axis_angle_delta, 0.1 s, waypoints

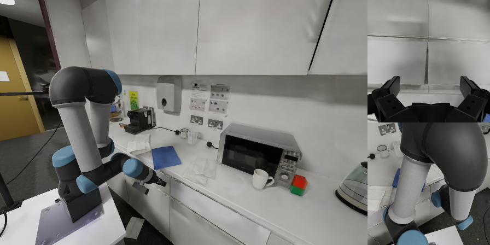R 327 302 -10, -4 61 -79, -100 -6 0, 84. Camera 774 -135 585, -51 80 -31, 84 55 3

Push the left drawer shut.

done
